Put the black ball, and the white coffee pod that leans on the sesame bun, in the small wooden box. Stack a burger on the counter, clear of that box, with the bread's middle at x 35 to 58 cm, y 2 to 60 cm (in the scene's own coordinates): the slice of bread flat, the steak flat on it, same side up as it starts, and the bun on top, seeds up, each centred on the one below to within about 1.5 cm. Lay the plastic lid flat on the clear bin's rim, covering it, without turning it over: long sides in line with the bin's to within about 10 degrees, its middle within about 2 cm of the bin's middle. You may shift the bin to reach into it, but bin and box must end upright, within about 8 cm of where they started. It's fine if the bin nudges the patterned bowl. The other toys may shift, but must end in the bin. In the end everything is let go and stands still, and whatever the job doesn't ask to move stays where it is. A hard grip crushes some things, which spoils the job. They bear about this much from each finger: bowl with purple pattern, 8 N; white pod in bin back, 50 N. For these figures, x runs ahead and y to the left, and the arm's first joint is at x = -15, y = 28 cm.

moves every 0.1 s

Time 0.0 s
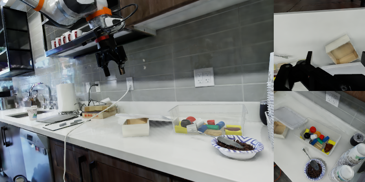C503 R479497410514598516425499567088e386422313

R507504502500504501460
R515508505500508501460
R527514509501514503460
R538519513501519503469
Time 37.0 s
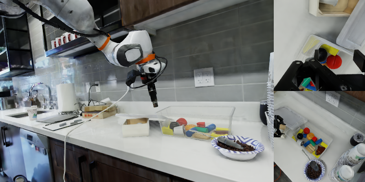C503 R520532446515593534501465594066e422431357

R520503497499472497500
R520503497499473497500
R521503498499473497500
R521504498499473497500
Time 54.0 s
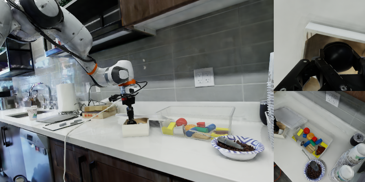C503 R486563463501600497492503600049e421444379

R494512501503498502490
R494511500503499502490
R495509500503499502490
R495506501504499502490
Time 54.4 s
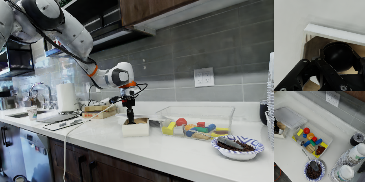C503 R486565463501600497492504600049e421445380

R495504501504499501490
R495503501504498501514
R494503500503498502510
R494502500503498502510
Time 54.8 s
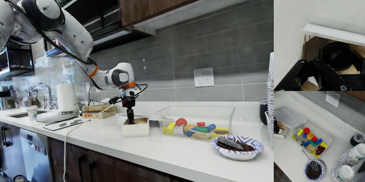C503 R486566463501600497491503600055e421445380

R495502499503499502505
R496500499
R497499498
R497497498
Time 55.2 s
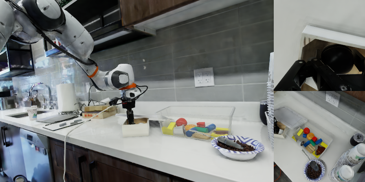C503 R486567463500600500490500600059e422445379

R498496498
R498496499
R499498499
hold
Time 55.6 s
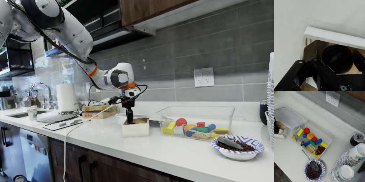C503 R485566463499600500490500600059e421444379

hold
hold
hold
hold
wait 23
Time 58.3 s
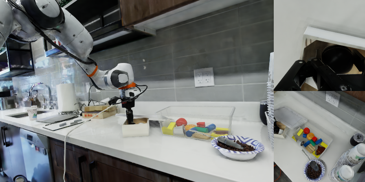C503 R485566463499600500490500600059e421444379

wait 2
R500483500
R500467500
R500447498499494499500
R497432495499488499500
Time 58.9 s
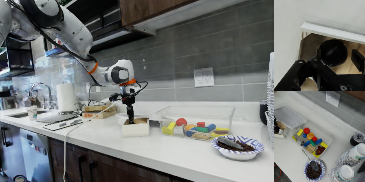C503 R486562465500600501490499599059e421444378

R498426491499481498500
R499426488499476498500
R514438479498474498478
R529450472498474497478
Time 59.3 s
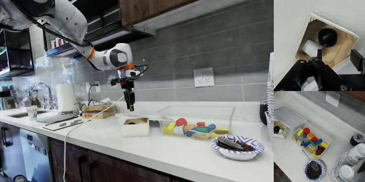C503 R488539465501600504467497594051e419437370

R540470467497478498481
R545485466497483498491
R544495468497486498500
R531498477497490499500
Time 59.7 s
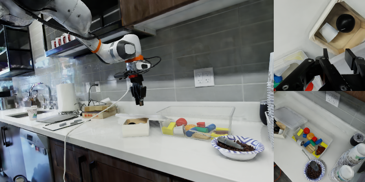C503 R500533457502600504454497589037e422436367

R530500481497491499500
R532500482497490499500
R538500480497490499500
R531500483498492499500
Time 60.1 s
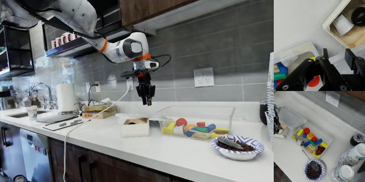C503 R511533451504600504446499584037e426437367

R534500482498492500500
R535500482498491500500
R539499481498490500500
R530500485499492501500
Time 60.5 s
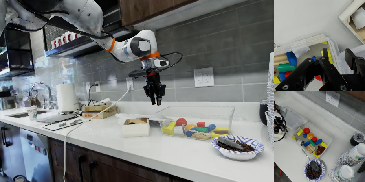C503 R522534445505600503440500580037e430439367

R531500485499492501500
R533500485499491501500
R538500483499491501500
R530500487499493501500
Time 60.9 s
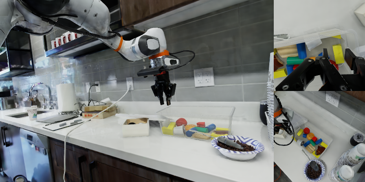C503 R532534440506600503434501575037e435442367

R532500486500492501500
R534500486500491501500
R539499484500490501500
R531500488500492501500
